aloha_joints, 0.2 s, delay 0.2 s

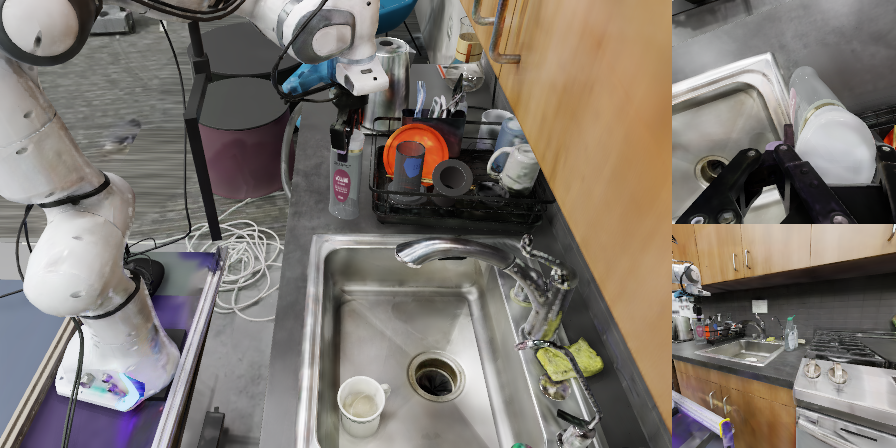R joints 6 -9 33 -126 8 118 54, 382 334 213, -2 1 -100, 31 95 0, 50. Camera 394 -527 794, -3 74 -67, 100 4 0
[0.107, -0.150, 0.576, -2.195, 0.135, 2.062, 0.934, 0.56]

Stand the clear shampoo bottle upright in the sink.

[-0.035, -0.290, 0.458, -2.340, 0.166, 2.072, 1.199, 0.10]
